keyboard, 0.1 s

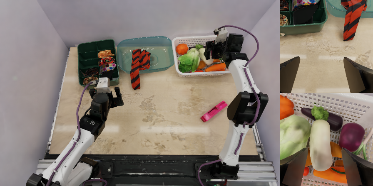R 399 797 588, -15 60 78, 97 -6 23, 69. L -159 761 307, 5 48 87, 99 -13 1, 86. Camera 921, -2 92 38, 100 2 0

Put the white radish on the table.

R> f8
